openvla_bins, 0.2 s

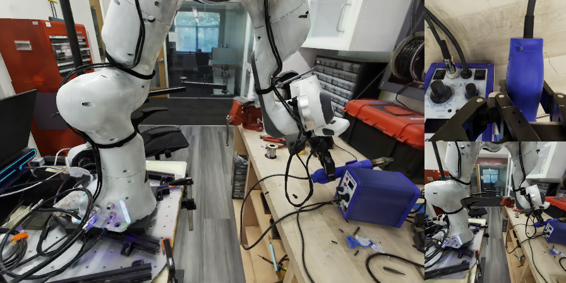R 402 113 706, 40 86 30, 20 -41 89, 39. Camera 480, 3 -89 -45

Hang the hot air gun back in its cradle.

128 128 128 128 128 128 159
